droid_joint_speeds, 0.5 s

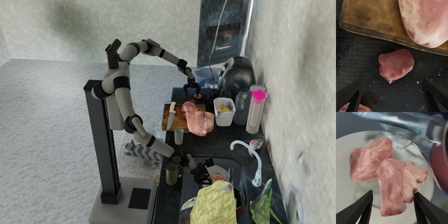R joints -35 44 -44 -57 55 11 -12, 583 -368 109, 71 14 -69, 21 -98 2, 52. L joints -50 69 -58 -88 20 11 -57, 445 341 207, 12 -36 -92, -95 -31 0, 73. Camera 504 -1525 1339, -10 82 -56, 99 13 0

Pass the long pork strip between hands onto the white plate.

[-0.41, 0.28, -0.26, -0.58, 0.39, 0.81, 0.25, 0.41, 0.12, -0.15, 0.01, 0.10, -0.07, 0.00, 0.10, 0.17]
